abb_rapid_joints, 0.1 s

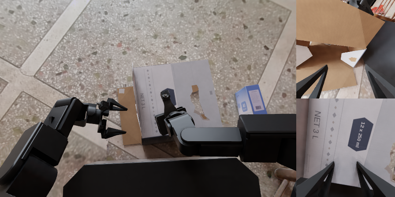R joints -42 19 95 -99 -67 -68 44, 338 -43 170, 28 8 -96, 28 -96 1, 56. L joints 31 -23 -50 40 -21 -72 55, 341 122 134, -15 -95 -27, -95 6 30, 94. Camera 226 64 950, 23 -5 -97, -5 -100 4
T_ROB_R: MoveAbsJ [-41.8,19.4,95.2,-99.2,-67.3,-67.6,44.4], vmax, fine, tool0;
T_ROB_R: g_MoveTo 55.6;
T_ROB_L: MoveAbsJ [30.7,-23.2,-49.9,39.6,-20.6,-72.2,54.7], vmax, fine, tool0;
T_ROB_L: g_MoveTo 93.9;

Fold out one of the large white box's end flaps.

T_ROB_R: MoveAbsJ [-41.1,19.3,95.2,-99.7,-67.7,-67.4,44.6], vmax, fine, tool0;
T_ROB_R: g_MoveTo 56.5;
T_ROB_L: MoveAbsJ [31.5,-22.6,-55.6,39.1,-25.0,-66.4,61.5], vmax, fine, tool0;
T_ROB_L: g_MoveTo 95.6;
